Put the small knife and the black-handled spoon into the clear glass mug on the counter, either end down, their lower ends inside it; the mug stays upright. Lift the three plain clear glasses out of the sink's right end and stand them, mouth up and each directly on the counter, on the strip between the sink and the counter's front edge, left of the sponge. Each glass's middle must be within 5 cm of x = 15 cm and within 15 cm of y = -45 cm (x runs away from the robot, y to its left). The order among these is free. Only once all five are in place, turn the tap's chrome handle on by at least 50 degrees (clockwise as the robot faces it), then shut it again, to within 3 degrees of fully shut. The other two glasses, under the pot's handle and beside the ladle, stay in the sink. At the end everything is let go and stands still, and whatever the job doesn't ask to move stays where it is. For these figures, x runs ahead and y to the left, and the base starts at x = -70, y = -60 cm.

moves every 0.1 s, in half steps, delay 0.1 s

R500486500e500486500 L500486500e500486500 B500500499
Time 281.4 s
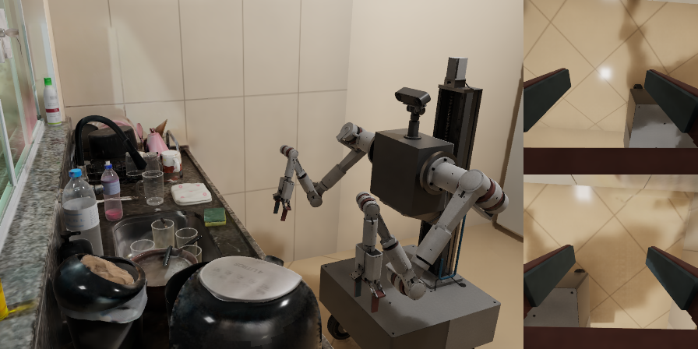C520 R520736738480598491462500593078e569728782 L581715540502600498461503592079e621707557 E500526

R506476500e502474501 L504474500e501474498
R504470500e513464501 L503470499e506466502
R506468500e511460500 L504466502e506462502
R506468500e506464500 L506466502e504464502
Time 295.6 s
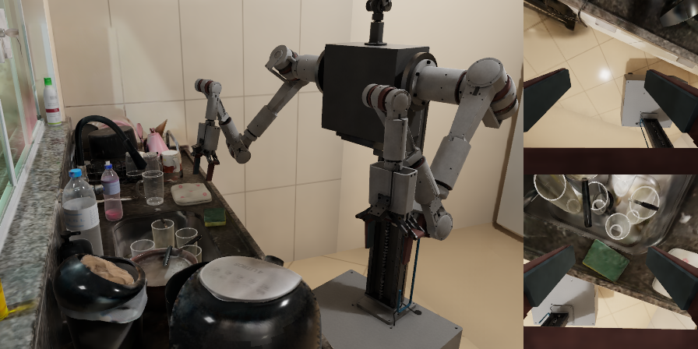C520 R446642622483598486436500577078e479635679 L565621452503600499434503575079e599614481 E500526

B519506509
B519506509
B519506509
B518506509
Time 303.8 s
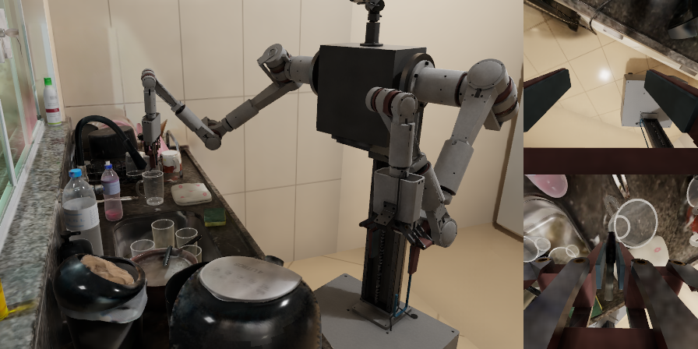C520 R398638654496598518511483598012e451618677 L566621444503600499432503573079e598614473 E466549

R480494554484464468490
R481494550486466470490
R485494538489474476490
R490496527492482483490
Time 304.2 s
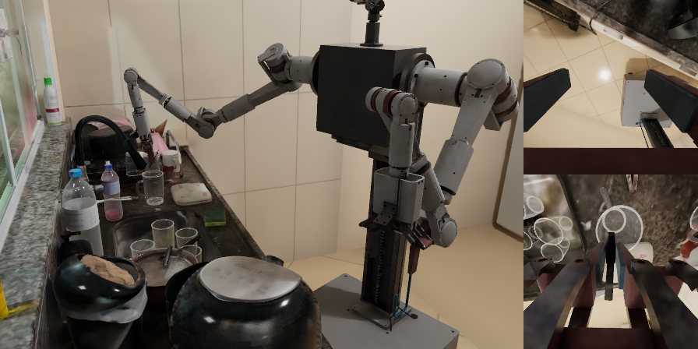C520 R394637665516598508481495598012e445610686 L566621444503600499432503573079e598614473 E466549

R496498512495492493490
R499498504
hold
hold
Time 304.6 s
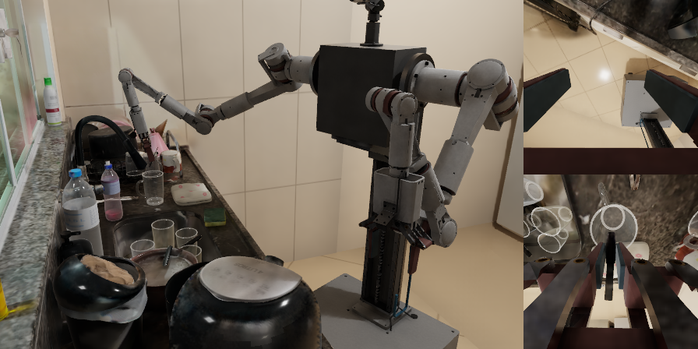C520 R393637667521598506475500597012e443607688 L566621444503600499432503573079e598614473 E466549

hold
R497516504
R497536510502500498490
R501552508
R502560502
R502562500
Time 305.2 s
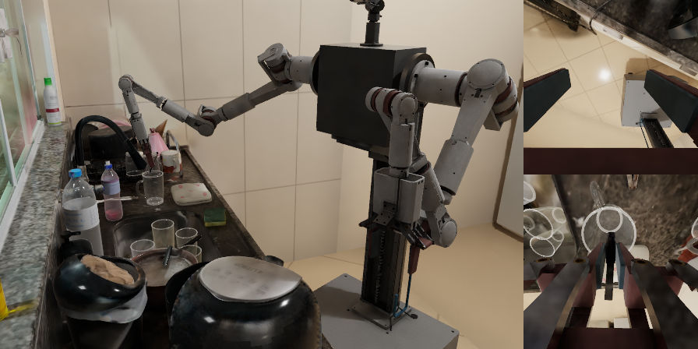C520 R393645668521598507475499597012e446610689 L566621444503600499432503573079e598614473 E466549

R504562501
R504558501
R502552500
R502540500
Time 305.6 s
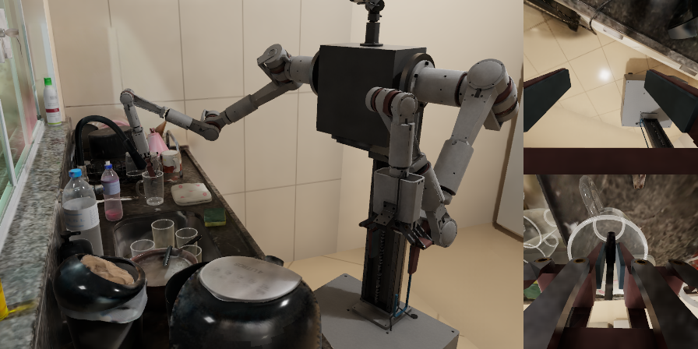C520 R392658668521597507475499597012e450614690 L566621444503600499432503573079e598614473 E466549

R504530501
R502516500500500500514
R500504500500500500513
R500498500500500500511
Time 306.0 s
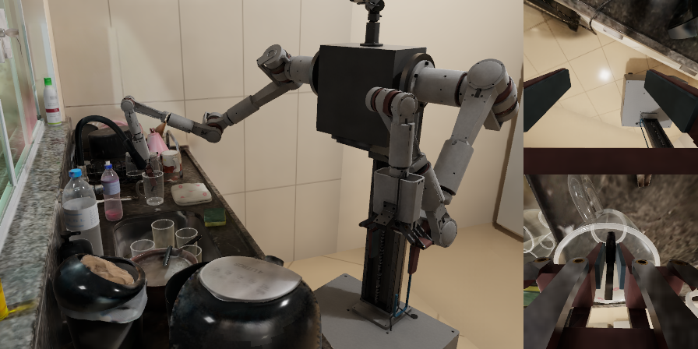C520 R393663668521597507475498597017e452616690 L566621444503600499432503573079e598614473 E466549

hold
hold
hold
hold
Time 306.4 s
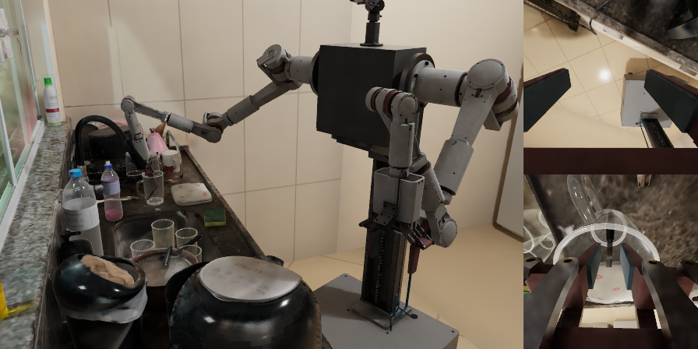C520 R393663668521597507475498597023e452616690 L566621444503600499432503573079e598614473 E466549

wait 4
R500478500
R500456500
R498430500
R498412500
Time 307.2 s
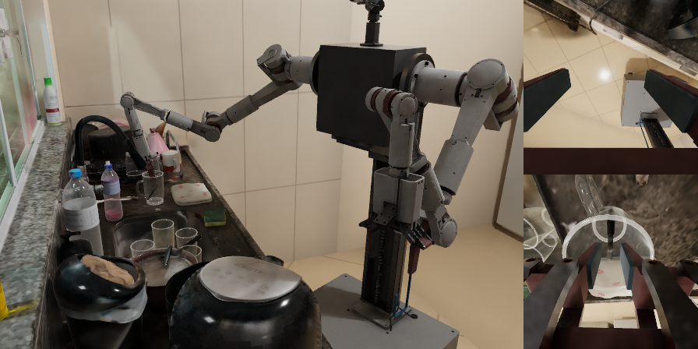C520 R393657668522597507475499597023e450614690 L566621444503600499432503573079e598614473 E466549

R504420472497500504500
R513432447497500508500
R526470417499498510500
R533502393498496512500
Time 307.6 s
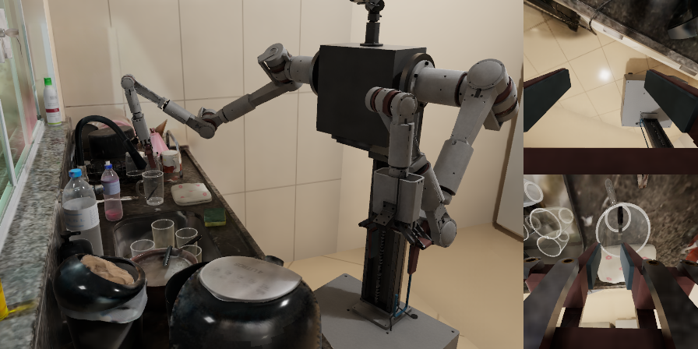C520 R395642661518598506475499597023e447612685 L565621444503600499432503573079e598614473 E466549

R537516388498496512506
R537522390498496514506
R536538396500496512506
R536554402501496510500
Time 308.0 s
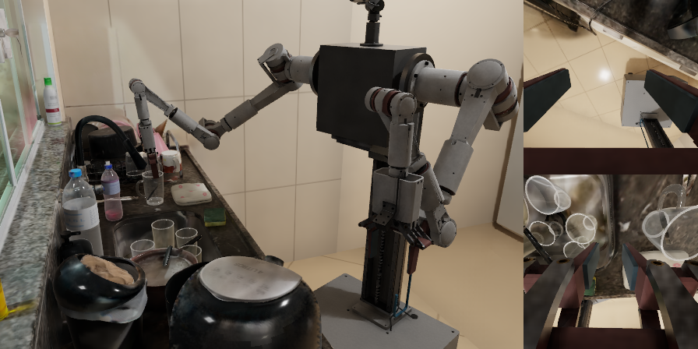C520 R403645637508600505474497596028e452620672 L565621444503600499432503573079e598614473 E466549

R532572414499496508500
R531586423499496508500
R529590435499498506500
R526590443499498504500
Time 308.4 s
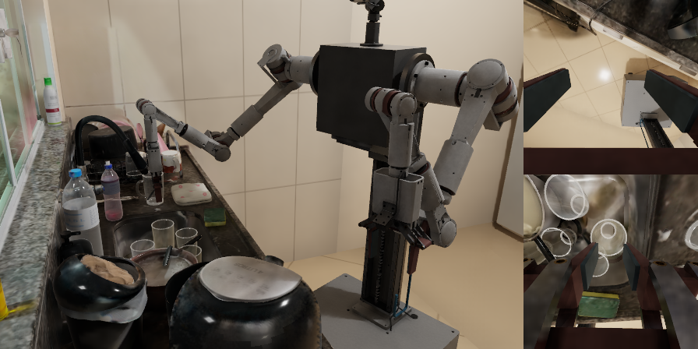C520 R409661619501600504472496596030e462628664 L565621444503600499432503573079e598614473 E466549

R520568460
R516546474502498502500
R508522487
R502506498
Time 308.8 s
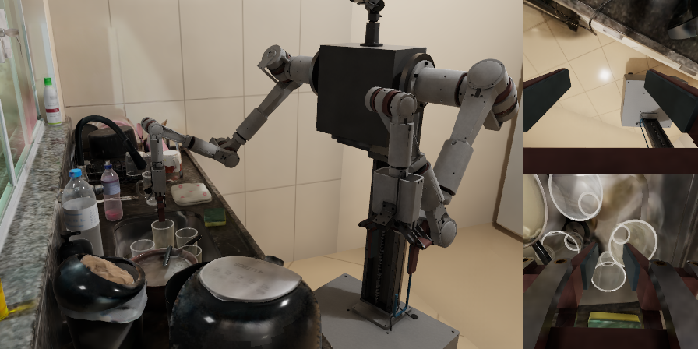C520 R412674611498600505471495596030e469633661 L565621444503600499432503573079e598614473 E466549

R500500500
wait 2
R504518503
R505538507
R505552509
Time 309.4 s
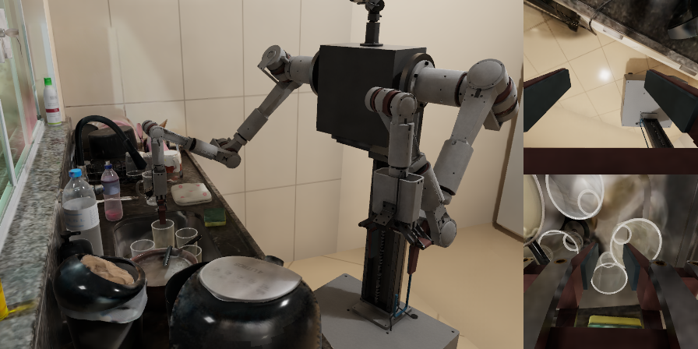C520 R412677611497600505471495596030e471634662 L565621444503600499432503573079e598614473 E466549

R503556505
R504546503
R501536504
R500518502500500500470
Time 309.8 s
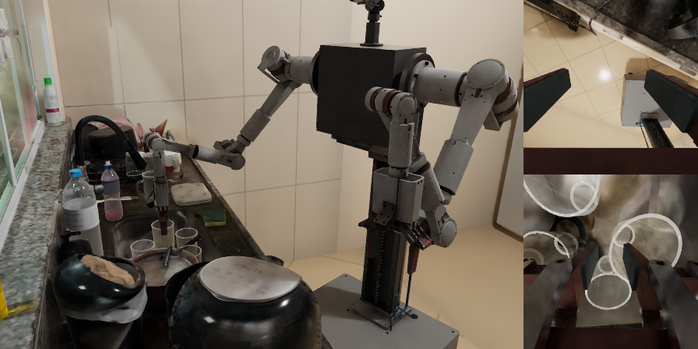C520 R412688612498600505471495596030e474636664 L565621444503600499432503573079e598614473 E466549

R502502500500500500470
R500498500500498500482
hold
hold
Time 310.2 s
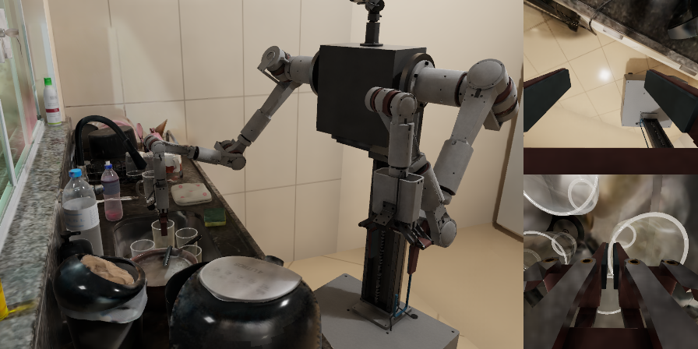C520 R412689612498600505471495596005e475636664 L565621444503600499432503573079e598614473 E466549

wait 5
R500480500
R500462500
R498436500
R498416500
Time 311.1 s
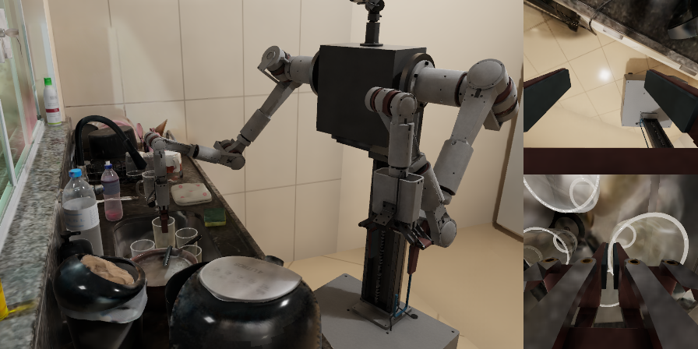C520 R413685612498600506470494595005e473635664 L565621444503600499432503573079e598614473 E466549

R496402497
R498392500
R506388503
R515386506
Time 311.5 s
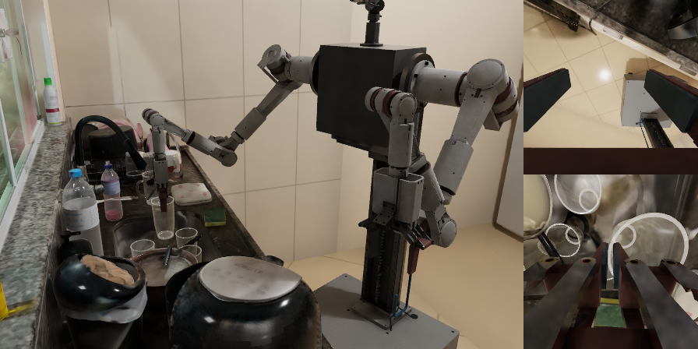C520 R414663613498600506470494595005e466631660 L565621444503600499432503573079e598614473 E466549

R533394494
R549400482498502502496
R565440450
R575480421
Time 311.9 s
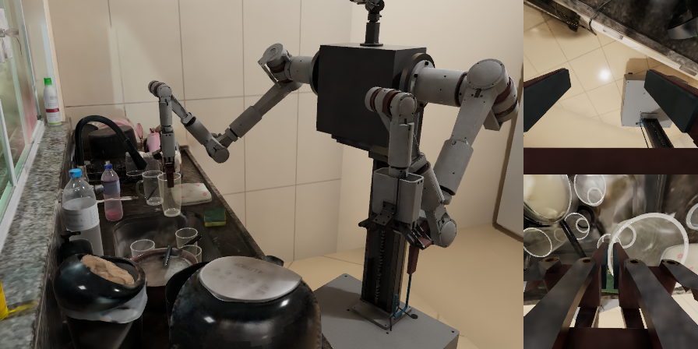C520 R423642611498600505472495596005e461626652 L565621444503600499432503573079e598614473 E466549

R585494411
R585496411
R585498411
R585498411
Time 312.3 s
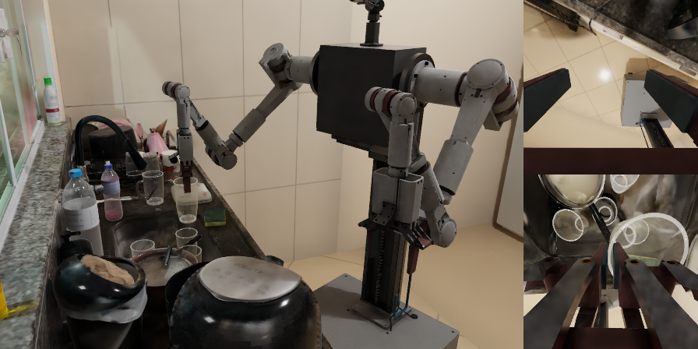C520 R441641592498600505472495596005e469627637 L565621444503600499432503573079e598614473 E466549

R585498411
R585498413
R587496411
R585496411
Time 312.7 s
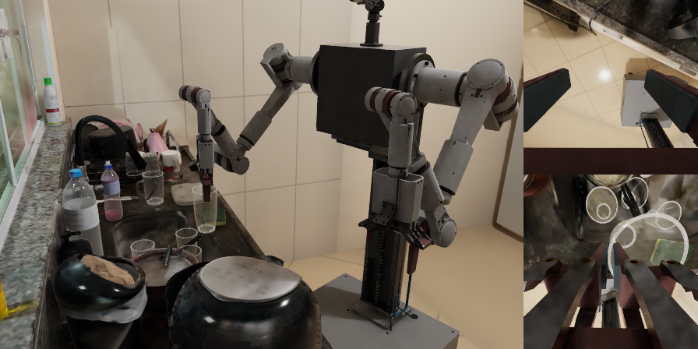C520 R459640574498600505472495596005e481626622 L565621444503600499432503573079e598614473 E466549

R587498413
R587498413
R582502414
R580504420e540476455
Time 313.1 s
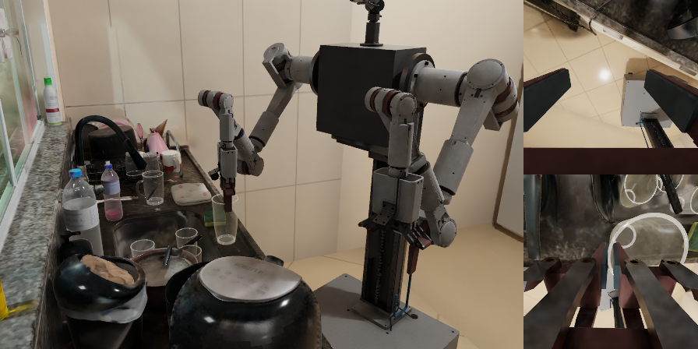C520 R477640554498600505472495596005e493623609 L565621444503600499432503573079e598614473 E466549

R551522452e516492484
R519538482
R507524495
R502506500
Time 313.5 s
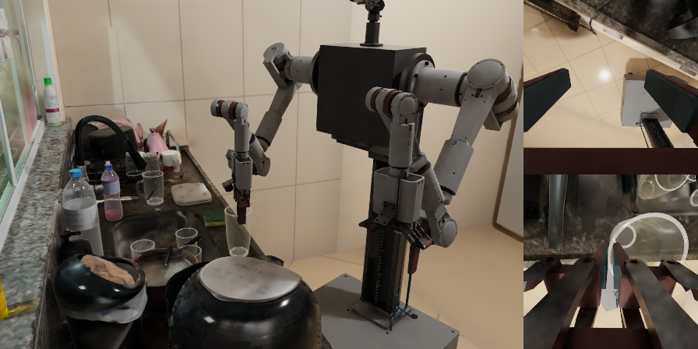C520 R486645545498600504471496595005e498622605 L566621444503600499432503573079e598614473 E466549

hold
hold
R502516500
R504532501502500498496
R504530503
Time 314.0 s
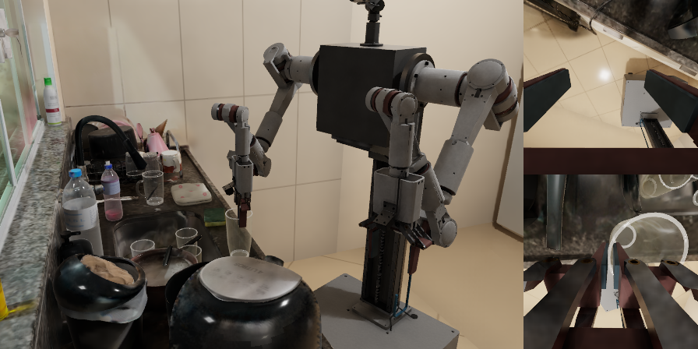C520 R487648545498600504470496595005e499623606 L566621444503600499432503573079e598614473 E466549

R502522502e484506514
R500510502500500500528e483502510
R497502504500500502528
R500500500500500500522
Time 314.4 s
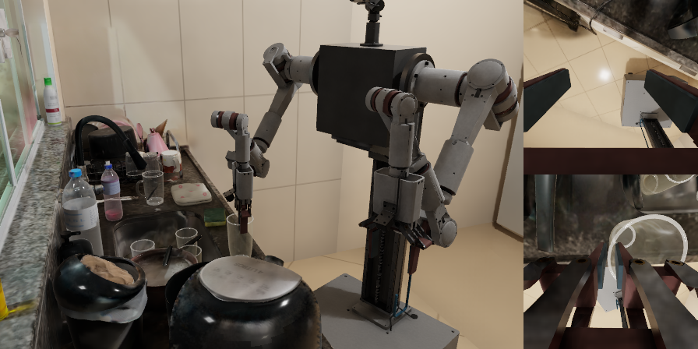C520 R487652545499600505471495595019e498625608 L566621444503600499432503573079e598614473 E466549

R500500500500500500505
hold
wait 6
R500476500
R500452500
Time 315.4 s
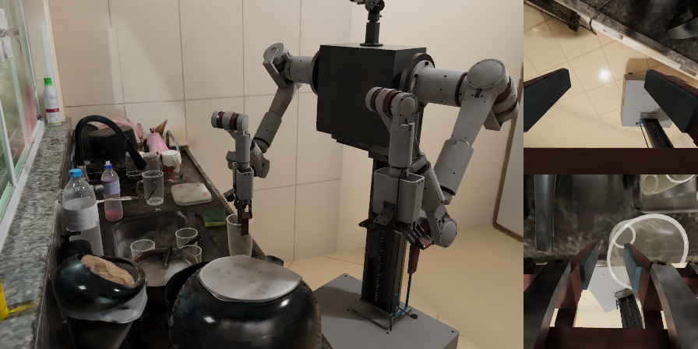C520 R487651545499600505471495595031e497624608 L566621444503600499432503573079e598614473 E466549

R488432511
R476420525e450468485
R454456556496498499500e438496526
R430496585496496499500
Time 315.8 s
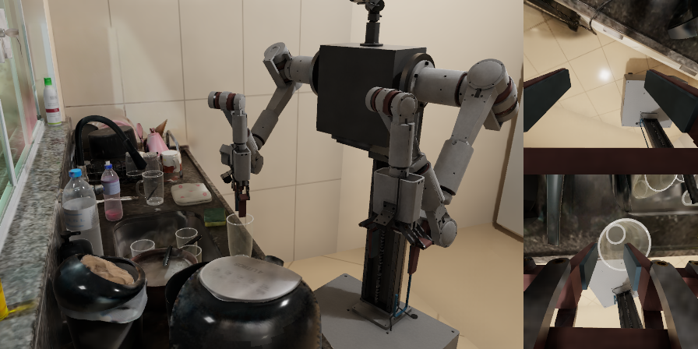C520 R484638550499600504470496595031e491620607 L566621444503600499432503573079e598614473 E466549

R426510597496498499500
R426512599496498499500
R425514601
R426514599496500499500
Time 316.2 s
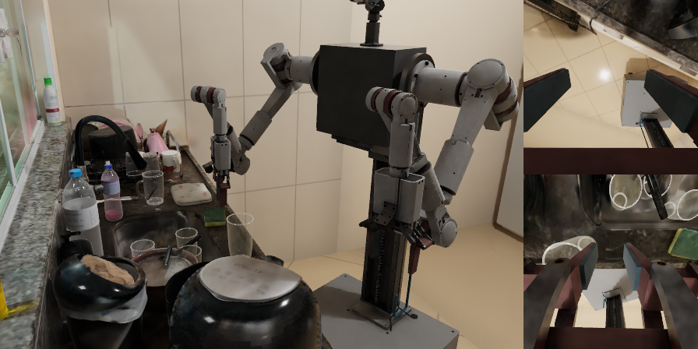C520 R468639570499600501467498594031e479626623 L566621444503600499432503573079e598614473 E466549

R428520597496498499500
R430526599498498500500
R432540596498498498500
R433552592498500498500
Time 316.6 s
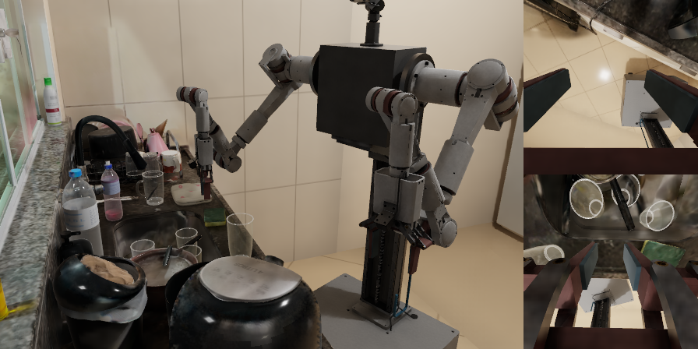C520 R453644591500600499465501594031e472631643 L566621444503600499432503573079e598614473 E466549

R440564587498500500500
R446576581
R453586578
R453590574500500498500
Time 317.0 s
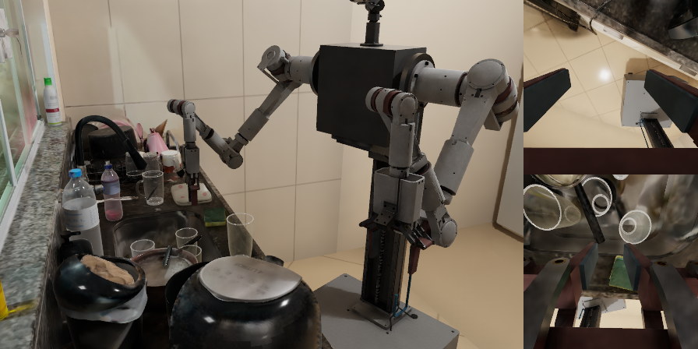C520 R440659608500600497463503593031e473635667 L566621444503600499432503573079e598614473 E466549

R458588571
R460584569500500498500
R471564552
R481544538
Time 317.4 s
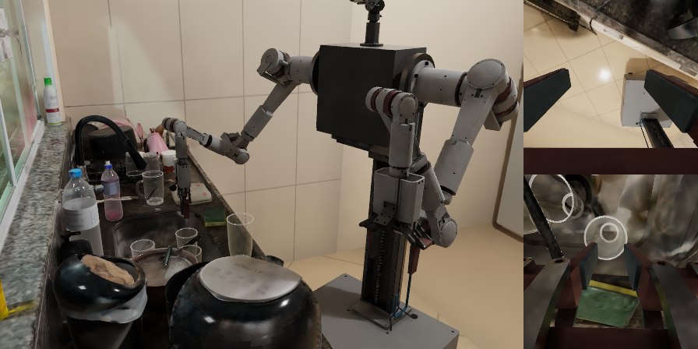C520 R430677622501600496463504593031e478637684 L566621444503600499432503573079e598614473 E466549

R489520519
R499502506
R500500500
hold
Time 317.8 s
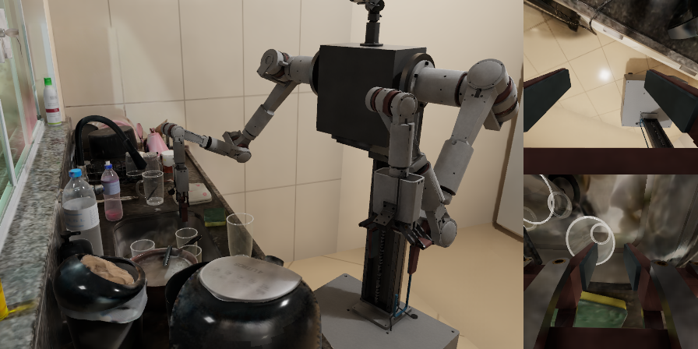C520 R428681625501600496463504593031e480637688 L566621444503600499432503573079e598614473 E466549

hold
R499518504498498500500
R499540508
R501554506
R502560500
R504550499
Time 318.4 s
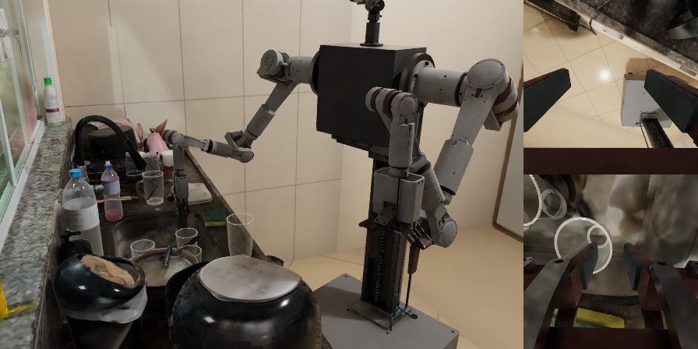C520 R427690626501600495462505592031e483637690 L566621444503600499432503573079e598614473 E466549

R504538501
R502518500500500500469
R502504500500500500469
R500500500498500500481
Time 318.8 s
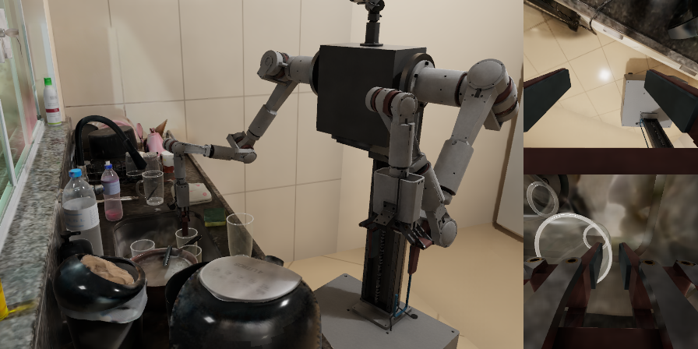C520 R428696626502600495462505592012e485638691 L566621444503600499432503573079e598614473 E466549

hold
hold
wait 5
R500480500
R500460500
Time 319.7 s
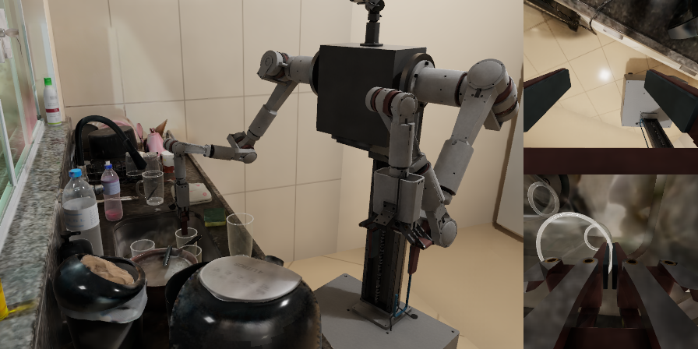C520 R428696626502600495462505592003e485638691 L566621444503600499432503573079e598614473 E466549

R498434498
R496414497
R494400497
R494392497
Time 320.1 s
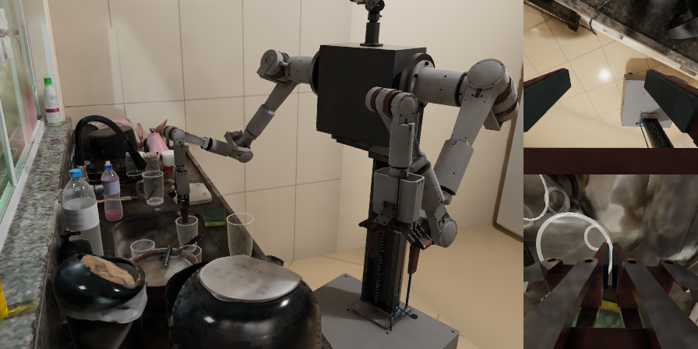C520 R429681626502600495462505592003e480636689 L566621444503600499432503573079e598614473 E466549

R494386497
R494382497
R513392478502500502498
R532402460
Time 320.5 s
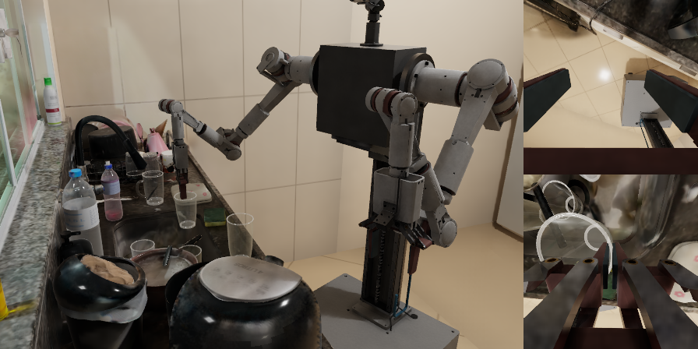C520 R430657626502600496463505593003e470632681 L566621444503600499432503573079e598614473 E466549

R559446435
R578484416
R589498411
R589498413
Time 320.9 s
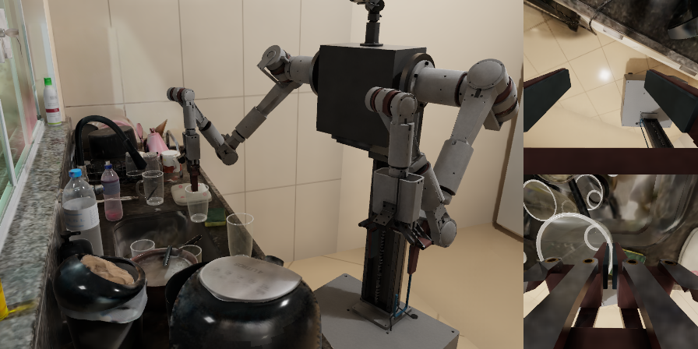C520 R444648612502600496463504593003e469633665 L566621444503600499432503573079e598614473 E466549

R590498415
R592498416
R588502417
R584506421
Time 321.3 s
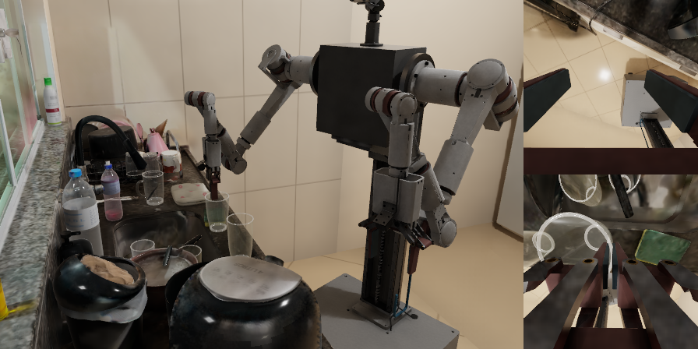C520 R463648594502600496463504593003e477636649 L565621444503600499432503573079e598614473 E466549

R553524451
R523540479
R508526497
R504504501
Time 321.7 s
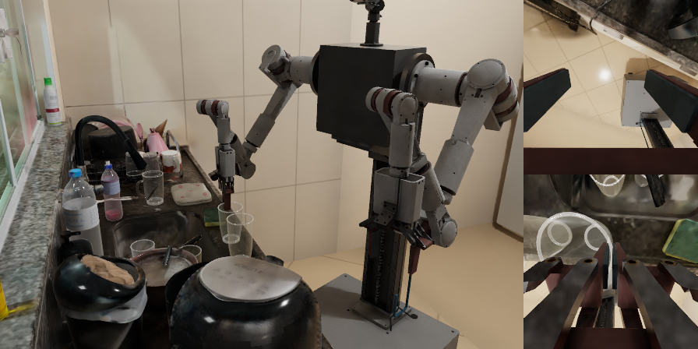C520 R473653585502600495461505592003e485638643 L566621444503600499432503573079e598614473 E466549

hold
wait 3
R500514500
R500526502498502500498
R499524504
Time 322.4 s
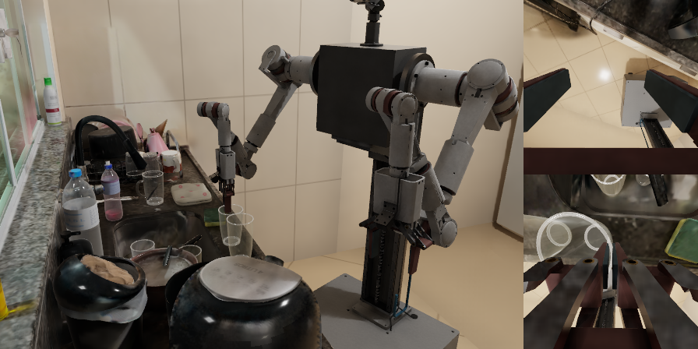C520 R473655584502600495462505592003e486638644 L566621444503600499432503573079e598614473 E466549

R500518502
R502508502500500500530
R502502502500500500530
R500500500500500500523
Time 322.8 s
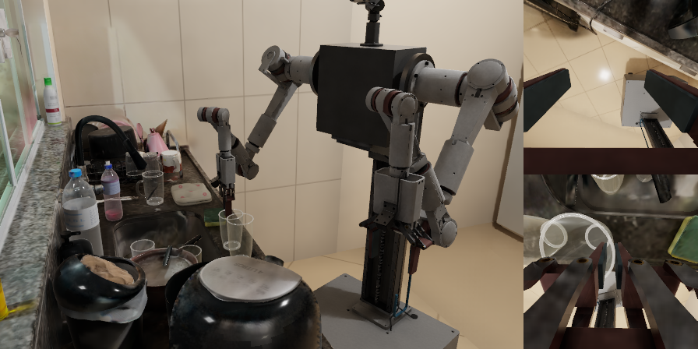C520 R473658585502600495463506593018e487640647 L566621444503600499432503573079e598614473 E466549

R500500500500500500506
hold
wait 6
R500472500
R500448498
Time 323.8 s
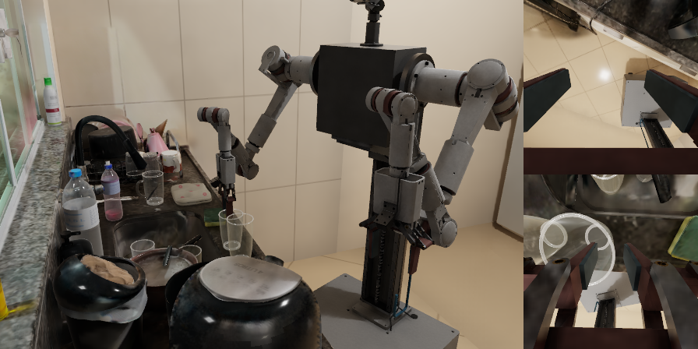C520 R473657585502600495463505593031e486639646 L566621444503600499432503573079e598614473 E466549

R478430499
R459420506
R417460515500504502500
R384500522
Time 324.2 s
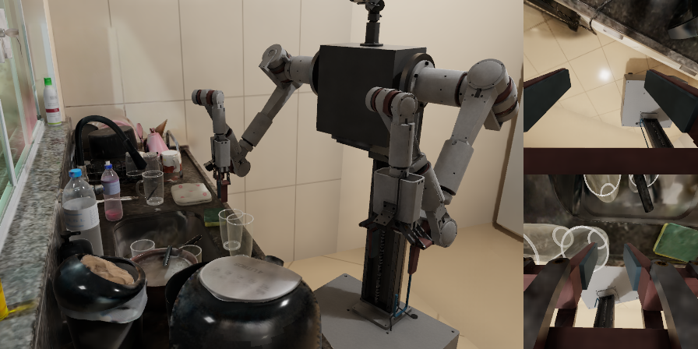C520 R466644586501600495463505593031e478634640 L566621444503600499432503573079e598614473 E466549

R376514533502506500500
R376514533502508500500
R379522532
R380532532500504500500
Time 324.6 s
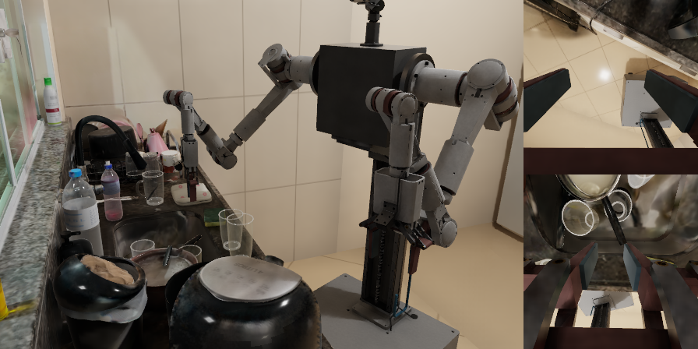C520 R440647592501600496466504594031e466629649 L566621444503600499432503573079e598614473 E466549

R389548531500506498500
R393560530
R403574529502504500500
R414584526
